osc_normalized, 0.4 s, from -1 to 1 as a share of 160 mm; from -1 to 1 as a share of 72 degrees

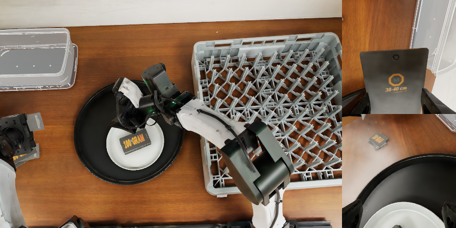R 336 153 136, 1 87 -49, 91 -21 -36, 78. L 303 407 159, 64 10 -76, 75 13 65, 48. Camera 23 -7 900, 37 1 -93, -3 -100 -2

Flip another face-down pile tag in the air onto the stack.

[-0.045, -0.046, 0.205, 0.165, 0.280, -0.057, -0.68, 0.002, -0.356, 0.214, -0.052, -0.214, -0.106, 0.01]
